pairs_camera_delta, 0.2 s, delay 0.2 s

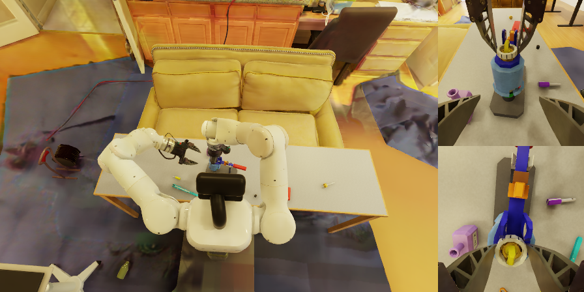R -28 69 1259, 0 49 87, -17 86 -48, 33. L -125 68 1272, 84 38 40, -16 86 -48, 70. Camera 1500, 0 -49 -87

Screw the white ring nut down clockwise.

R: position x=-1 y=+2 z=+0 rotation rx=+0.2 ry=+8.0 rz=+14.1 grip=-33 | L: position x=+0 y=+0 z=+0 rotation rx=+0.0 ry=+0.0 rz=+0.0 grip=-1
